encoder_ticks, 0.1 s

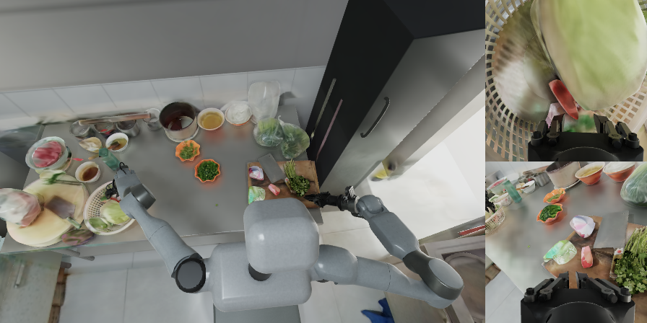R joints 22 -19 -80 113 75 -18 -43, 350 -292 210, 42 71 -57, 62 -68 -39, 14. L joints 150 51 -33 -37 24 -36 18, 500 771 77, -3 58 -81, -44 72 53, 47. Camera -88 39 1430, 48 -2 -87, -9 -100 -2
2297,1831,1134,3332,2899,1844,1563,14,3757,2629,1672,1625,2317,1638,2253,47

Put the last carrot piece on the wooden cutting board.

2297,1831,1134,3332,2899,1844,1563,14,3792,2639,1676,1657,2303,1640,2244,47
